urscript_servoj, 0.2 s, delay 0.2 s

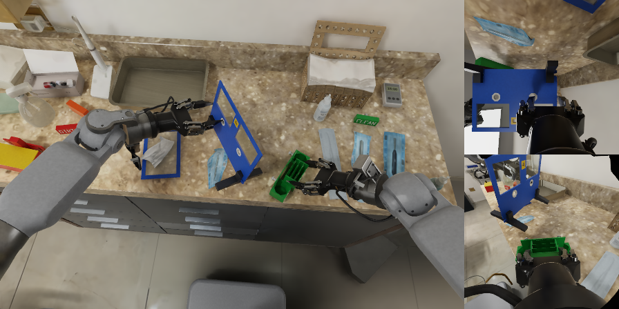R joints -77 -48 37 108 107 -7 -37, 496 -134 60, 38 66 -65, 87 -50 -1, 66. L joints 97 43 -60 -88 69 0 -40, 616 107 165, 48 -82 -32, 87 50 4, 59. Camera 176 24 821, 43 3 -90, 8 -100 0
servoj([-1.3374, -0.8432, 0.6392, 1.8833, 1.8687, -0.1280, -0.6541]) # right
rq_move(63) # right
servoj([1.6956, 0.7521, -1.0515, -1.5433, 1.1970, -0.0019, -0.6977]) # left
rq_move(83) # left

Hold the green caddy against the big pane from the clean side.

servoj([-1.4354, -0.8777, 0.7165, 1.6605, 1.8036, -0.0876, -0.9218]) # right
rq_move(185) # right
servoj([2.0244, 0.8828, -1.1809, -1.2310, 1.1307, 0.1702, -1.0579]) # left
rq_move(202) # left
